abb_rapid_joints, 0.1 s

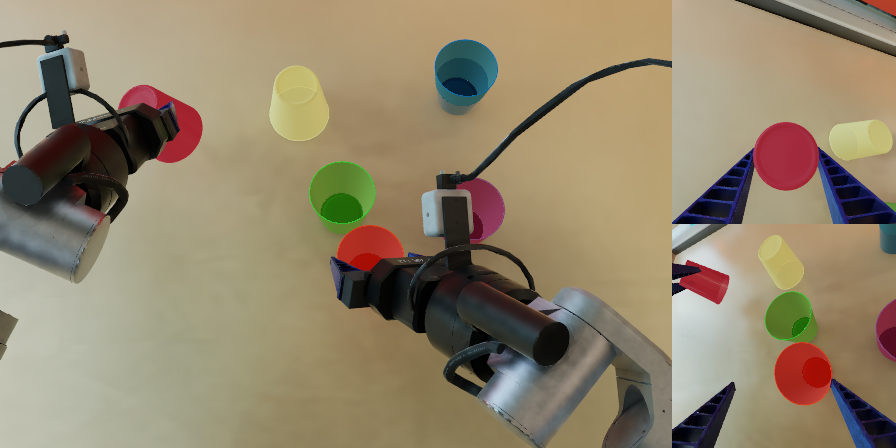R joints -20 -40 30 -119 -33 59 -39, 410 -83 131, 58 43 -69, 10 -88 -46, 96. L joints -44 32 -27 -72 34 47 49, 604 163 117, 70 -21 -69, 5 -94 34, 60. Camera 182 -23 1032, 29 -2 -96, -7 -100 0
T_ROB_R: MoveAbsJ [-20.1,-39.9,29.9,-119.1,-33.2,58.6,-39.2], vmax, fine, tool0;
T_ROB_R: g_MoveTo 95.5;
T_ROB_L: MoveAbsJ [-44.2,32.2,-27.4,-72.1,34.0,46.7,48.9], vmax, fine, tool0;
T_ROB_L: g_MoveTo 59.6;

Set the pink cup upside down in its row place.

T_ROB_R: MoveAbsJ [-21.1,-39.0,38.0,-123.5,-17.4,66.4,-41.3], vmax, fine, tool0;
T_ROB_R: g_MoveTo 94.2;
T_ROB_L: MoveAbsJ [-48.0,29.3,-32.2,-64.1,21.4,43.6,50.4], vmax, fine, tool0;
T_ROB_L: g_MoveTo 18.5;
